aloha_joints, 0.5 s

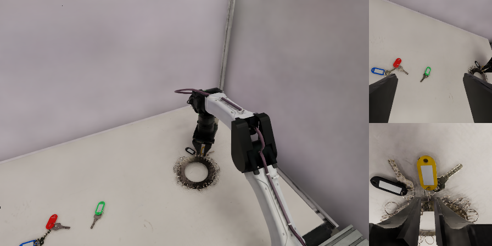R joints -4 146 132 -71 5 40, 486 -333 27, 9 -9 -99, -71 -71 0, 19. L joints -5 44 51 -16 6 -30, 293 246 323, 96 -19 -20, -6 -87 50, 86. Camera -33 0 714, 67 -33 -66, -44 -90 0
[-0.086, 0.770, 0.886, -0.276, 0.104, -0.520, 1.00, -0.073, 2.550, 2.310, -1.247, 0.089, 0.694, 0.23]

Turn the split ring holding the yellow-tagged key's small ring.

[-0.086, 0.770, 0.886, -0.276, 0.104, -0.520, 1.00, -0.071, 2.541, 2.309, -1.252, 0.097, 0.696, 0.15]
